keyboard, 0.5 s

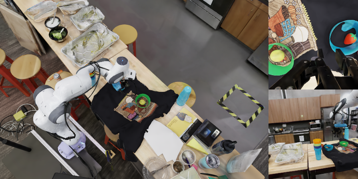R -73 1247 696, -3 100 7, -57 -7 82, 29. Camera 1449, 1 89 47, 100 -1 0

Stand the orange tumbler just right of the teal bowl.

> a61 r33 w23 i1 j1
